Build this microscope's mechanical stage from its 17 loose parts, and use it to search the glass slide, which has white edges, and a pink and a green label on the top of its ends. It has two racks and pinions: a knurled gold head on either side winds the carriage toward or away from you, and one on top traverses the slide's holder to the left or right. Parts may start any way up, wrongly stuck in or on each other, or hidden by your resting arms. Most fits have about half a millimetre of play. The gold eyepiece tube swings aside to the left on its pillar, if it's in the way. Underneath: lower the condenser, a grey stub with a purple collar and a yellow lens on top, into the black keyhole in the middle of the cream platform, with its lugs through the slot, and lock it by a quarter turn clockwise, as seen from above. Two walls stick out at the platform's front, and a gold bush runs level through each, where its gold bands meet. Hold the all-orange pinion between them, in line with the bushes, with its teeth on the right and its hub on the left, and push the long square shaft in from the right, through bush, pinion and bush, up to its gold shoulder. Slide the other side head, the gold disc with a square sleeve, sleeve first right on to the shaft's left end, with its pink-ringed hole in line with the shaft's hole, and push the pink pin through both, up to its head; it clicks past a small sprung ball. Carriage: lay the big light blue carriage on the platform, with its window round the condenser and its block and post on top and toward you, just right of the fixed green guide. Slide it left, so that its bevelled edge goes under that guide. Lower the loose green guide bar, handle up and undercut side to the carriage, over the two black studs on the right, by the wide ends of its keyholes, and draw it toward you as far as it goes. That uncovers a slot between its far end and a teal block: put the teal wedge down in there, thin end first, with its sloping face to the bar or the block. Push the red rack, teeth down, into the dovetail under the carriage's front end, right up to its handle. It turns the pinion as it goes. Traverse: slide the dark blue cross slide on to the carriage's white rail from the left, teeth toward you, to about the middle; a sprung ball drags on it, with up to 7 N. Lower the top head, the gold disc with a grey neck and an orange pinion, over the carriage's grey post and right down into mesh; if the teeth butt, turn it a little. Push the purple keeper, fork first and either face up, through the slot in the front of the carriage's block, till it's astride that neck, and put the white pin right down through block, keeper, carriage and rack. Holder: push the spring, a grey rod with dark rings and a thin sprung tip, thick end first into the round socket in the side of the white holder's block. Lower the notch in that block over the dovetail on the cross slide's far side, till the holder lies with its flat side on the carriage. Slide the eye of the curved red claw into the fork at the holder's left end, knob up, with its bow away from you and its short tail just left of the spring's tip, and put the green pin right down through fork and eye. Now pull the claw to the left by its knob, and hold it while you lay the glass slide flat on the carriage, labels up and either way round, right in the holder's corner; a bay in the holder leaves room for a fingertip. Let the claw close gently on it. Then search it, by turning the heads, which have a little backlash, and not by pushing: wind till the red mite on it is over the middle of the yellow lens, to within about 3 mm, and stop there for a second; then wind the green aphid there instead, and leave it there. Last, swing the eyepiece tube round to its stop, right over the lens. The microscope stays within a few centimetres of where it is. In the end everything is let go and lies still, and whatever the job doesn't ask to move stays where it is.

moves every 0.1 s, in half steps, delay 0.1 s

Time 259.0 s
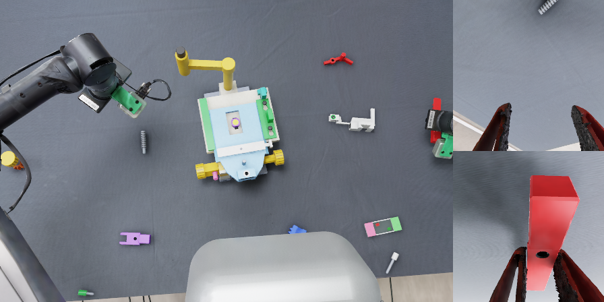C576 R639751336506592538401501514018 L436707334487598517440506420051

hold
R468498506500498504490
R385490516499492514490
R274474522496484526490
R174452513496474534490
R271462506498478522490
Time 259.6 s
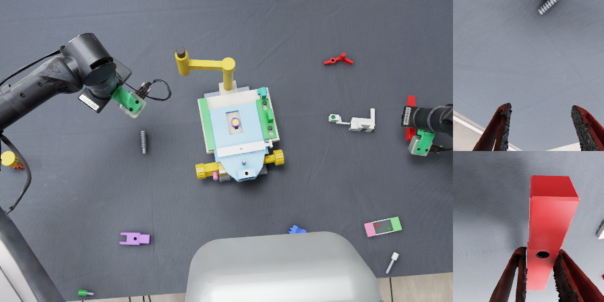C576 R605746337492593535401488510018 L436707334487598517440506420051

R265446480497474520490
R244424440493478520490
R285436451499474518490
R302432430499470514490
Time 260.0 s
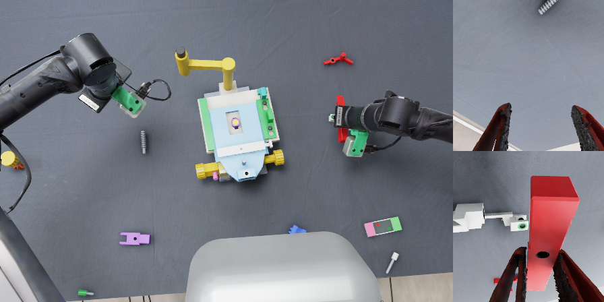C576 R565736330476592530403476497018 L436707334487598517440506420051

R336430408496478506490
R323422395499470508490
R385450426502478506490
R456480469502490502490
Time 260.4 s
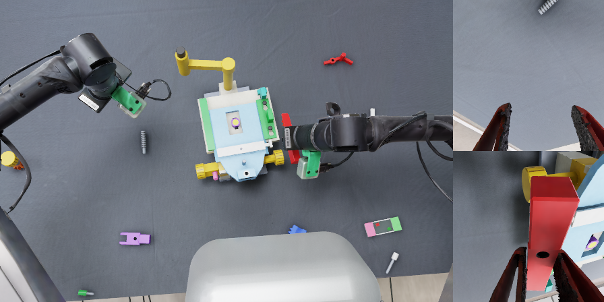C576 R532723312466591523406470481018 L436707334487598517440506420051

R492496495
hold
hold
hold
R457500461498492502490
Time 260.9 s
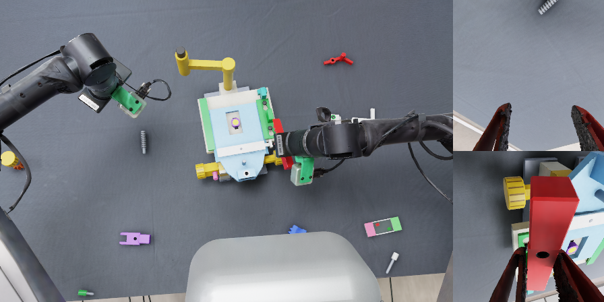C576 R532723311467591523406471481018 L436707334487598517440506420051

R377496371497476508490
R318484287499458518490
R369490337497464516490
R422488388497476512490
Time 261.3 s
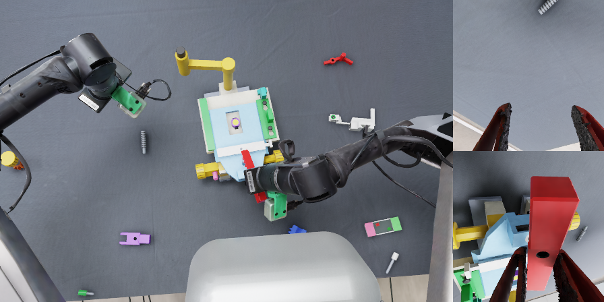C576 R511721287458589517412465468018 L436707334487598517440506420051

R471492460500494504490
R482496471498492502490
R494502494
hold
